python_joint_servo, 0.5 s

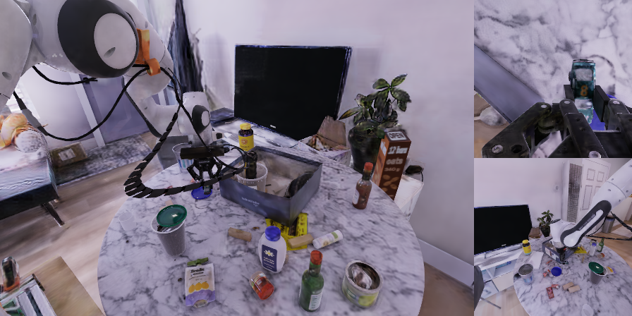R joints 6 43 12 -97 -20 131 -10, 603 166 76, -13 -14 -98, -64 77 -3, 26. Camera 130 -396 593, 66 57 -49, 62 -78 -6
arm.servo_j([0.102, 0.752, 0.217, -1.700, -0.344, 2.285, -0.179])
arm.gripper.move(0.026)

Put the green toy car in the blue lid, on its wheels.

arm.servo_j([0.179, 0.933, 0.229, -1.437, -0.327, 2.167, -0.154])
arm.gripper.move(0.000)
